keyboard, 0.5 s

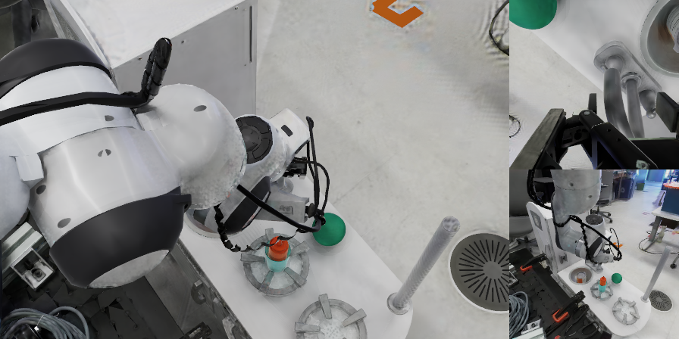R 35 989 588, 13 91 39, -99 9 11, 62. Camera 1124, 0 86 51, 100 0 0

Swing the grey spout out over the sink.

> a43 r4 w5 i1 e15 j6
